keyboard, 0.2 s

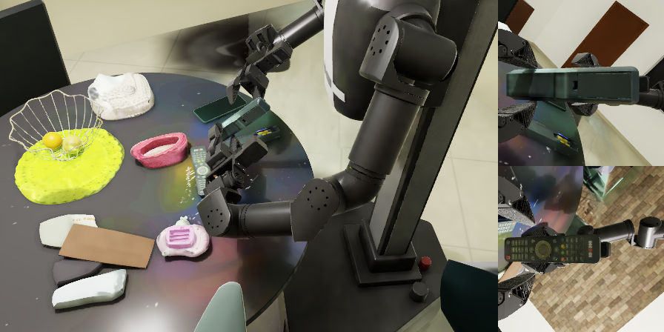R -23 874 1049, -24 7 -97, -68 -72 12, 70. L -64 906 1001, 1 16 99, 68 72 -13, 47. Camera 1060, 0 72 69, 100 0 0

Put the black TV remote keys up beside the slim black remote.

R> a2 f1 s14 L> x44
